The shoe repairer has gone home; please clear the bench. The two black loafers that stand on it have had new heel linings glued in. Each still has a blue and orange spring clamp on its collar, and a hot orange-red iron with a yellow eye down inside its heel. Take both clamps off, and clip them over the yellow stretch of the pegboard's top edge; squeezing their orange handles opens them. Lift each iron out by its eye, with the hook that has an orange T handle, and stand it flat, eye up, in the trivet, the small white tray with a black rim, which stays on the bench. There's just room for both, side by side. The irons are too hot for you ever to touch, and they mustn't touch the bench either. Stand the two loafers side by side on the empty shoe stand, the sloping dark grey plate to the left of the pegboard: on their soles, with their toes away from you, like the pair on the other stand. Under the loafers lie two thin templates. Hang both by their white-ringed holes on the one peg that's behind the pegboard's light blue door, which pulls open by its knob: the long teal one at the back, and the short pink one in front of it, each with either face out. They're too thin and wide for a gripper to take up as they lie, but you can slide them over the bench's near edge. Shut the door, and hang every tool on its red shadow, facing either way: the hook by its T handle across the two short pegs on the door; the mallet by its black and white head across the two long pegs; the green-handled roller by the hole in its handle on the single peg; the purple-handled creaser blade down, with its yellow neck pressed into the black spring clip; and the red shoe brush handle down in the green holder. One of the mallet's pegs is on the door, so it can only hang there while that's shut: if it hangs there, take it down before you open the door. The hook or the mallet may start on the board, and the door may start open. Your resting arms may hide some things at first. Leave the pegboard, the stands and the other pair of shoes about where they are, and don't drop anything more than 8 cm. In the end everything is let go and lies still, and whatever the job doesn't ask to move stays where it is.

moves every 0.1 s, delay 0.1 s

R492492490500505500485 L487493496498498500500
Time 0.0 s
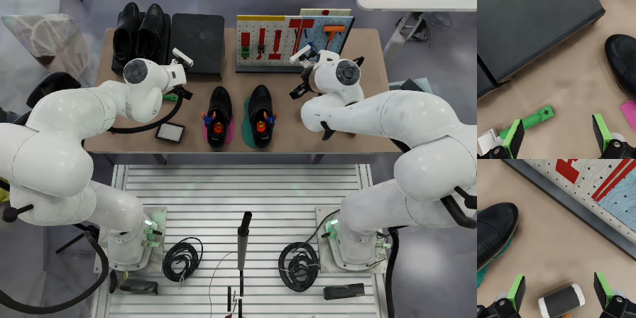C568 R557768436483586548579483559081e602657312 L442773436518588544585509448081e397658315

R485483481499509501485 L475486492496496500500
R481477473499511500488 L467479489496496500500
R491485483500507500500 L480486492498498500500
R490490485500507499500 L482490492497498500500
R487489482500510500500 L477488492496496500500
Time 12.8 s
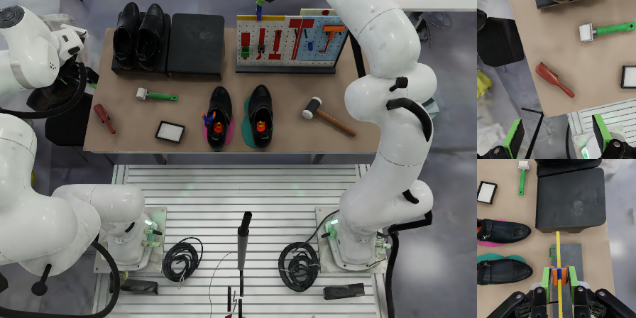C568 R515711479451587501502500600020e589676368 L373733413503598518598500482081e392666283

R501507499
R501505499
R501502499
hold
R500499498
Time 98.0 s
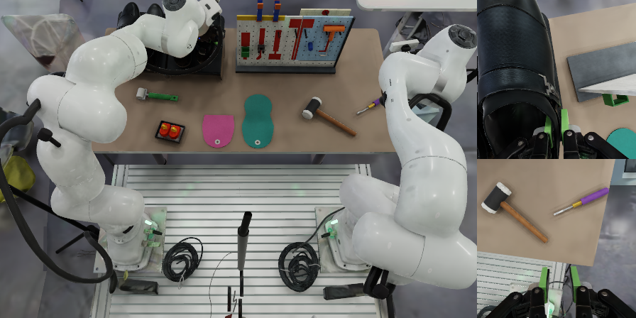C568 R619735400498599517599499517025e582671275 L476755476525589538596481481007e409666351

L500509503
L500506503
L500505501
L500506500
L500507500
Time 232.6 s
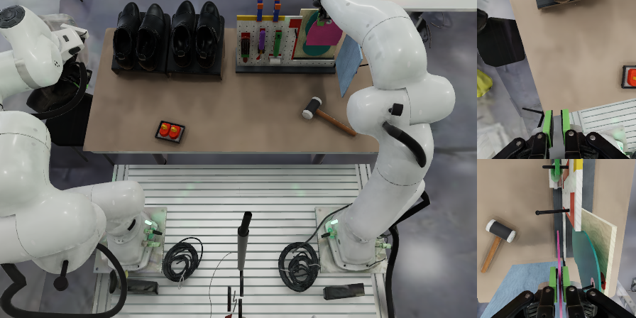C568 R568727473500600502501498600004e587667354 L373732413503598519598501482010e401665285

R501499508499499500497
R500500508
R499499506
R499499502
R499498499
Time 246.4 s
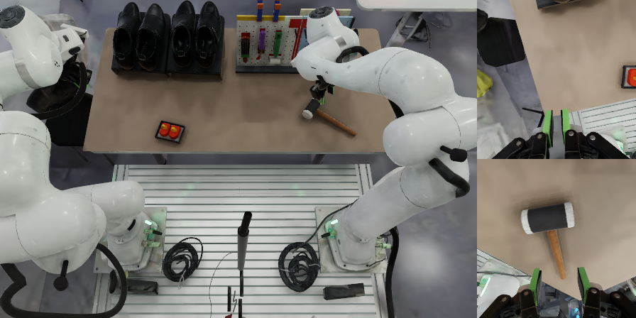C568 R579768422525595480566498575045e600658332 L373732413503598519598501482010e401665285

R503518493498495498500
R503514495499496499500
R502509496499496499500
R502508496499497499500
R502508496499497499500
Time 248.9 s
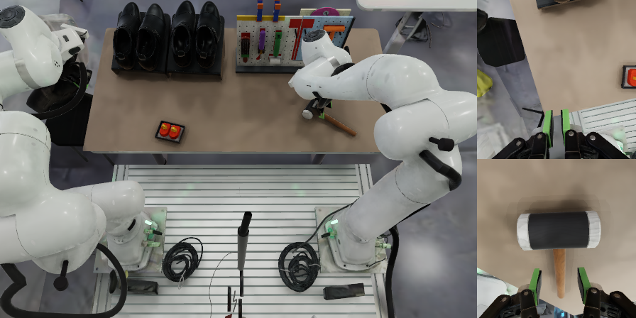C568 R582787418530593480557500582045e596659337 L373732413503598519598501482010e401665285

R500507501
R501506501
R501509500
R501509501
R500509501
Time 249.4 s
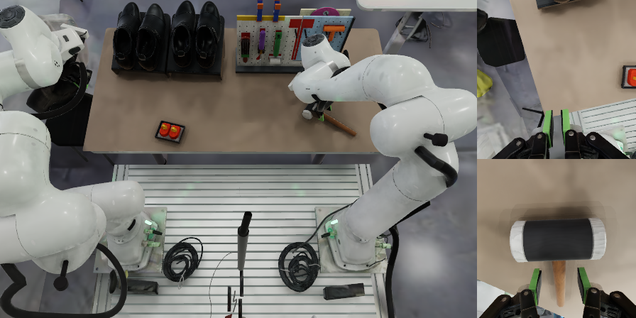C568 R582790418530593480557499582045e595660339 L373732413503598519598501482010e401665285

R501509501
R501507500
R500503500
hold
hold
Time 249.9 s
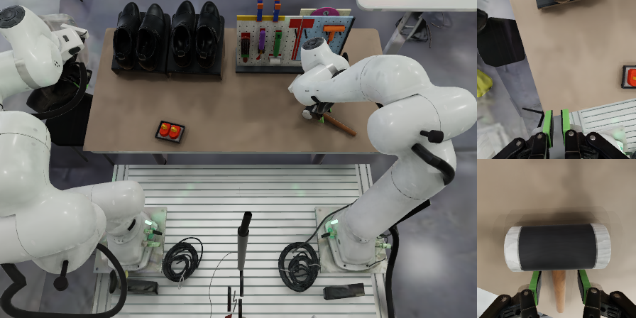C568 R582793418530593480557499582045e594660340 L373732413503598519598501482010e401665285

hold
R499500501500499500460
R499500501500499500460
R500500501500500500460
R501500501500500500467
R500500500500500500476
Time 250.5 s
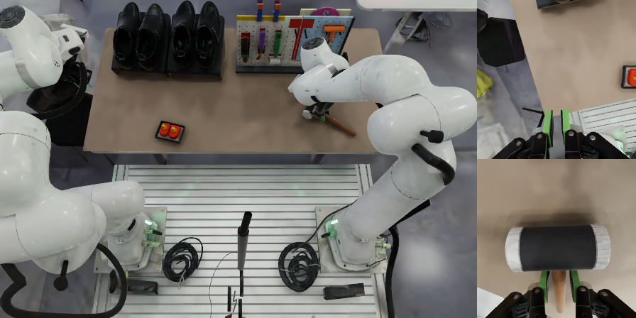C568 R582792418530593480557499582018e594660339 L373732413503598519598501482010e401665285

R499501500500500500483
R499484501501500500483
R499468502502501500483
R495459506508504502490
R493465509513507503490
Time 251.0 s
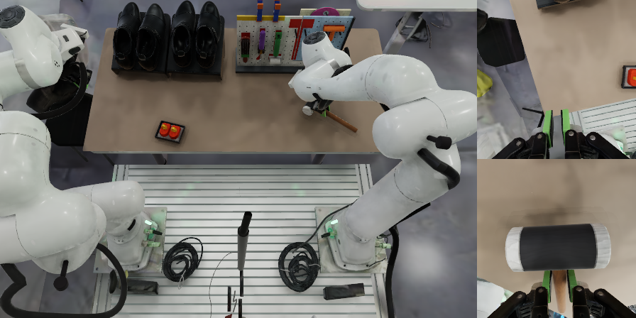C568 R581782420528595484559496580018e598659335 L373732413503598519598501482010e401665285

R491479512516508504490
R491486513516508504490
R491487514517508504490
R491486513517509503490
R490485512517509504490
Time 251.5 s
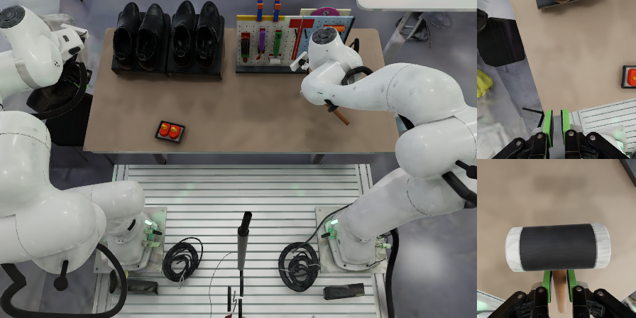C568 R575773427520598509572479566017e606657324 L373732413503598519598501482010e401665285

R490486513517508504490
R491486514517508505490
R491486514517508505490
R491485514517508506490
R490485514517508506490
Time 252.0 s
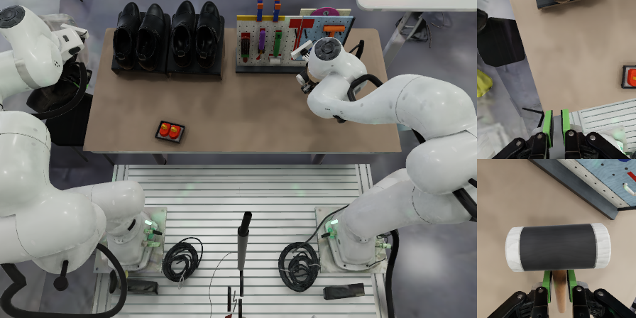C568 R569765435514592536584470546017e608657317 L373732413503598519598501482010e401665285

R490485513516508507490
R490485514516508508490
R491484514517507508490
R491485514517507508490
R490485513516507509490
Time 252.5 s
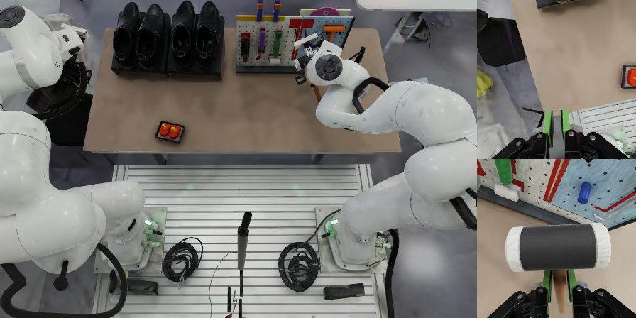C568 R563757443507580560593474524017e606657313 L373732413503598519598501482010e401665285

R490484514516506509490
R489485516516506510490
R489485517516506510490
R490486515514505509490
R493489510510504506490
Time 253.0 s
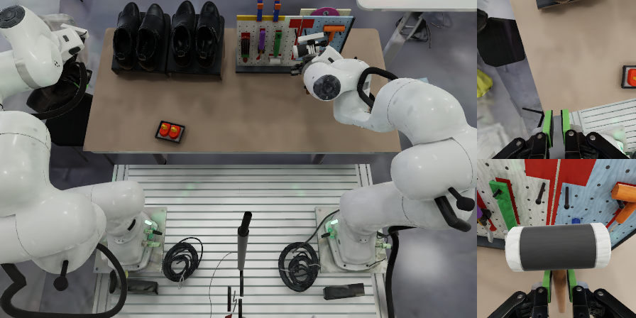C568 R558750450502563578599487508017e601657314 L373732413503598519598501482010e401665285

R493489510511504506490
R491487513514506509490
R487483517517506510490
R492491510510503506490
R498497503503500501490
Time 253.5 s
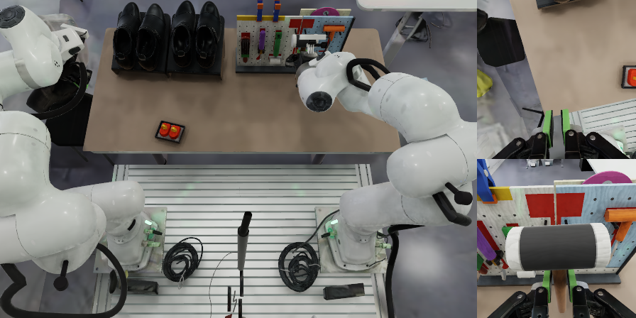C568 R553744455502545589600500498017e599657316 L373732413503598519598501482010e401665285

R502499500
R501498500
R500497500
R500498500
hold
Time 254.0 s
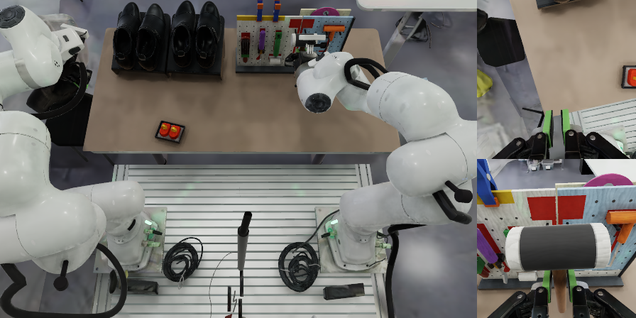C568 R554744456501546589600499499017e599657317 L373732413503598519598501482010e401665285

hold
hold
R500500511
R500501522501501501490
R500503530
R499504526
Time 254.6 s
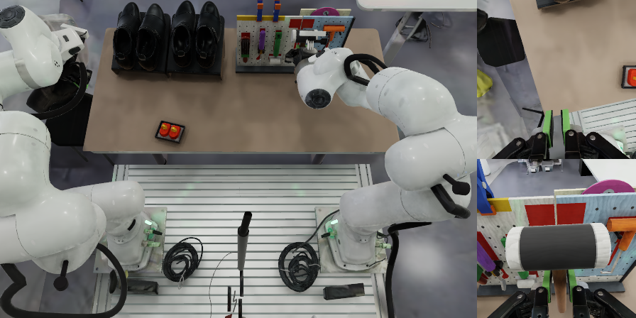C568 R554744462502545589600500498017e598657321 L373732413503598519598501482010e401665285

R499501517
R499501513501500501490
R500503512
R500503513
R499502510
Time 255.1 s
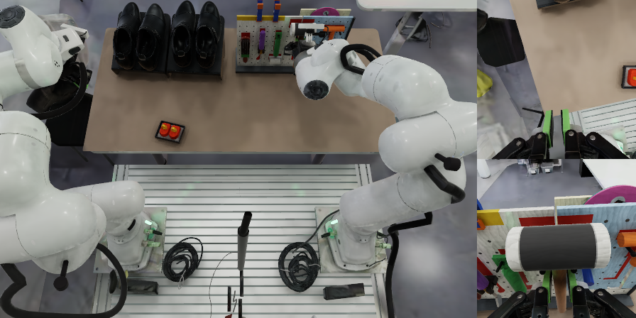C568 R554745469502544590600501498017e597658329 L373732413503598519598501482010e401665285

R499502507
R500504506
R500506506
R500507506501500501490
R500504504
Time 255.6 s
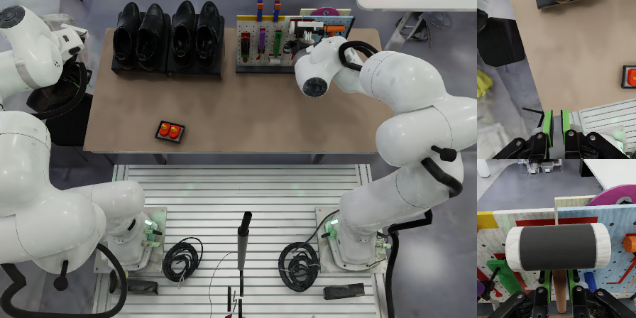C568 R554747472501544590600501498017e597658332 L373732413503598519598501482010e401665285

R499502503
R499500502
hold
hold
hold
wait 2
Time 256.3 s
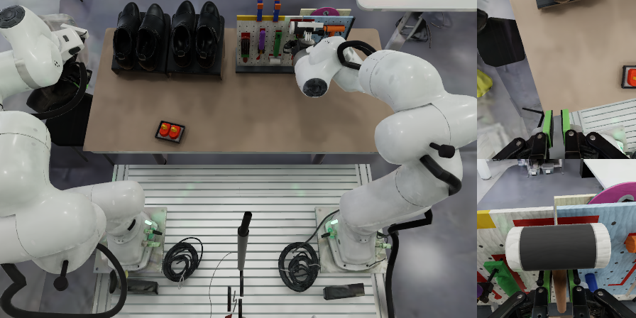C568 R554748472501544590600502498017e596658334 L373732413503598519598501482010e401665285

hold
hold
R500500500500500500521
R500500499500500500521
R500500499500500500521
R500501499500500500513
